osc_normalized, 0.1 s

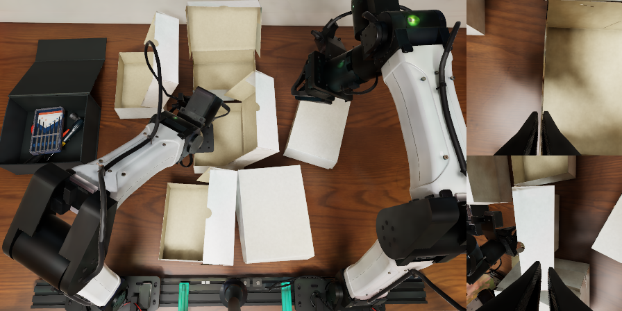R 390 -130 251, 13 52 -84, 4 -85 -52, 4. L 359 93 61, 36 1 -93, 3 -100 1, 2. Camera 66 13 790, 33 -3 -94, 1 -100 3

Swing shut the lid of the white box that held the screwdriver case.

[0.000, 0.000, 0.000, 0.000, 0.000, 0.000, 0.93, -0.003, 0.001, -0.012, 0.004, 0.008, -0.001, 0.07]
